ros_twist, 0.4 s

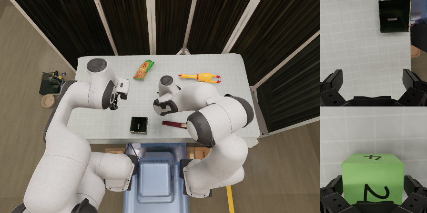R 441 -13 46, 0 -1 -100, -100 -4 0, 85. L 335 246 320, 0 2 -100, -100 3 0, 85. Camera 27 1 1123, 33 2 -94, 7 -100 1

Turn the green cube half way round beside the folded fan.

right_twist: {linear: {x: 0.000, y: 0.000, z: 0.000}, angular: {x: 0.00, y: 0.01, z: 0.00}}
right_gripper: {position: 0.028}
left_twist: {linear: {x: 0.000, y: 0.000, z: 0.000}, angular: {x: 0.00, y: 0.00, z: 0.00}}
left_gripper: {position: 0.085}
